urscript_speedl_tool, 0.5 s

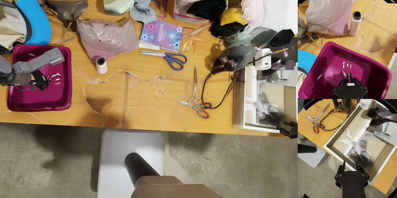R 816 717 -19, -22 91 36, 86 0 51, 39. L -243 799 169, 23 96 14, 50 1 -87, 3. Camera 862, 22 97 13, 98 -22 0

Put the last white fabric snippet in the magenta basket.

speedl(in_tool([0.000, 0.000, 0.000, 0.00, 0.00, 0.00]), a=5) # right
rq_move(114) # right
speedl(in_tool([-0.023, -0.008, 0.045, 0.00, 0.00, -0.03]), a=5) # left
rq_move(195) # left
